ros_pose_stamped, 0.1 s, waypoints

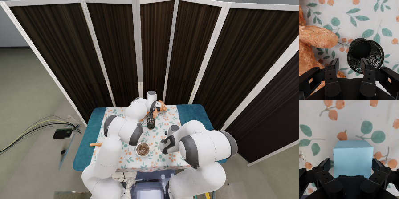R 315 -207 56, -1 0 -100, 3 -100 0, 85. L 608 -44 140, 0 1 -100, -100 -2 0, 45. Camera -120 -7 1131, 70 -2 -71, -2 -100 1
right_pose: {position: {x: 0.3154, y: -0.2072, z: 0.0562}, orientation: {x: 1.000, y: 0.014, z: -0.004, w: 0.002}}
right_gripper: {position: 0.0848}
left_pose: {position: {x: 0.6081, y: -0.0441, z: 0.1396}, orientation: {x: -0.715, y: 0.699, z: 0.003, w: 0.000}}
left_gripper: {position: 0.0449}

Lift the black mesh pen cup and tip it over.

right_pose: {position: {x: 0.3154, y: -0.2071, z: 0.0764}, orientation: {x: 1.000, y: 0.014, z: -0.001, w: 0.001}}
right_gripper: {position: 0.0849}
left_pose: {position: {x: 0.6062, y: -0.0439, z: 0.1403}, orientation: {x: -0.717, y: 0.697, z: 0.000, w: -0.001}}
left_gripper: {position: 0.0450}
